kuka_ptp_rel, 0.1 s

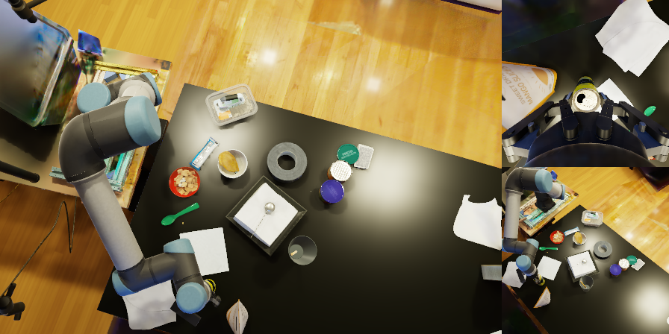R joints -237 -51 85 -123 -90 53, 487 -510 134, -1 0 -100, -94 34 1, 53. Camera 616 -389 1405, -5 25 -97, 97 22 0

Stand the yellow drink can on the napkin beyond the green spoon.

PTP_REL {A1 0.02, A2 -0.25, A3 -0.23, A4 0.55, A5 0.00, A6 0.02}
GRIP(13.5)
